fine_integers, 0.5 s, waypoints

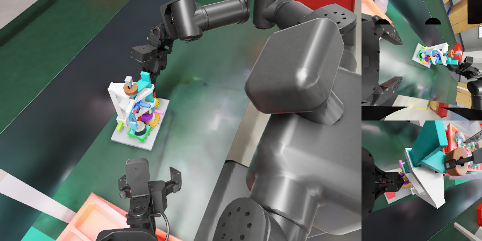R 493 -122 123, 6 49 -87, 99 -11 1, 0. L 297 137 191, 40 -58 -71, -82 -57 0, 108. Camera 101 321 886, 25 -46 -85, -88 -47 0
49343,-12212,12339,-20470,-18443,-5425,0,29665,13695,19069,23229,-12117,9554,10780

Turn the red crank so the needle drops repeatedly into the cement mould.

45947,-16151,11726,-20808,-18368,-5185,0,29679,13704,19071,23229,-12117,9552,10780
